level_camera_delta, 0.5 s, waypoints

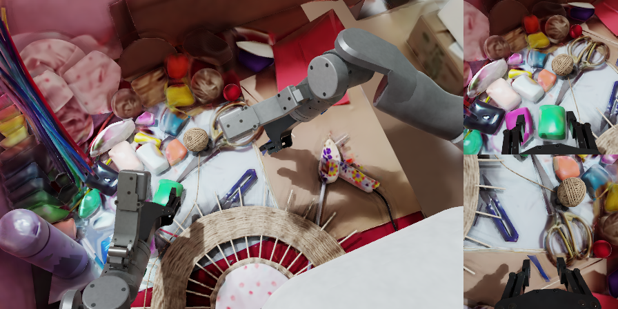R 52 751 352, -38 92 6, -42 -23 88, 37. L -136 755 245, 10 55 83, 99 1 -12, 58. Camera 832, 0 92 39, 100 0 0

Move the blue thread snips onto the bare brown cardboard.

R484510469499473478499 L513513491497503499499
